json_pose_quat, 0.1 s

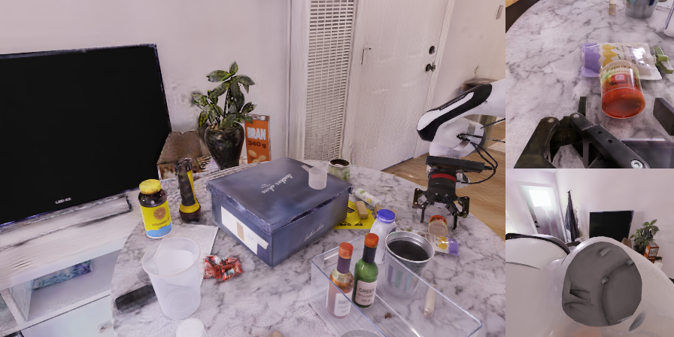R 425 -281 18, -29 81 -50, 94 33 -2, 77. Camera 267 592 577, 65 -61 -45, -70 -71 -3
{"arm": {"position": [0.425, -0.281, 0.018], "rotation": [0.411, -0.507, -0.703, -0.282], "gripper": 0.077}}

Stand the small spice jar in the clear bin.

{"arm": {"position": [0.424, -0.272, 0.026], "rotation": [0.410, -0.501, -0.705, -0.291], "gripper": 0.036}}
